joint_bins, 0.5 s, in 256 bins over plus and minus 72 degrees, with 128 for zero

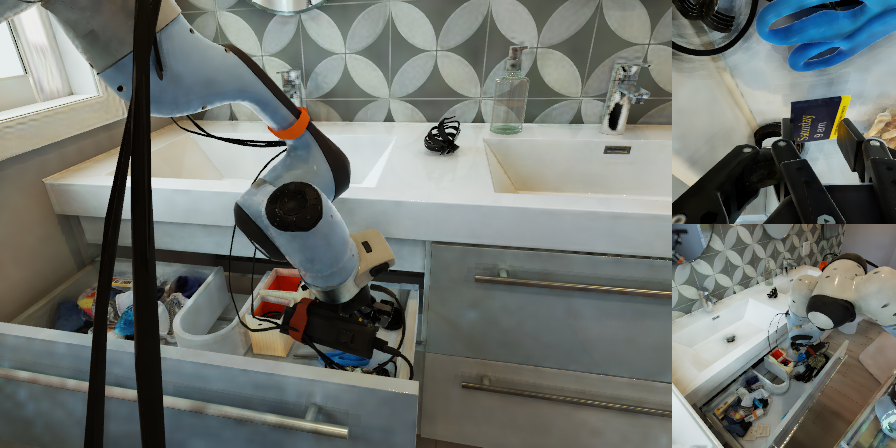R joints 32 57 -30 -111 140 163 -113, 591 -65 -223, 50 -7 -86, 8 100 -3, 38. Camera 19 -272 274, 82 36 -44, 38 -92 -5

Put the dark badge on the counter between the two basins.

131 91 123 97 111 125 130 1
